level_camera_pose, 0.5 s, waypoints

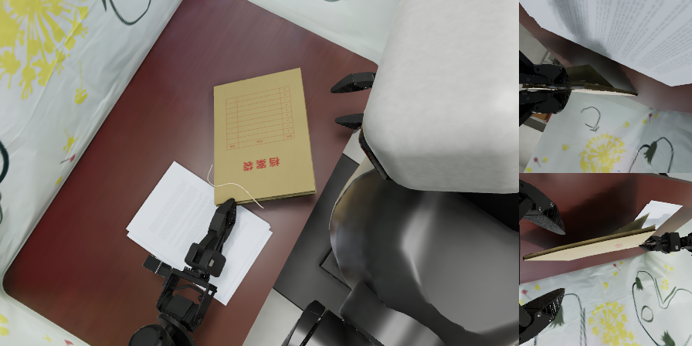R 160 772 293, -96 27 -4, -27 -88 39, 92. L -64 822 78, 37 19 91, -27 -91 30, 2. Camera 920, 0 98 18, 100 0 0
R540693323404527496473412539092 L484705269537519591473409530002

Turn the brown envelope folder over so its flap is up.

R539702319405527486470407520092 L482705270539517591470409530000
